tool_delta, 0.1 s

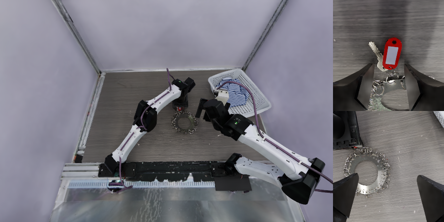R 195 660 370, 3 57 82, 98 14 -13, 89. L 66 839 497, 0 97 24, 100 0 1, 46. Camera 856, -2 87 49, 100 3 0

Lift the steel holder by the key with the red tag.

R500500500 L507497496500503500499
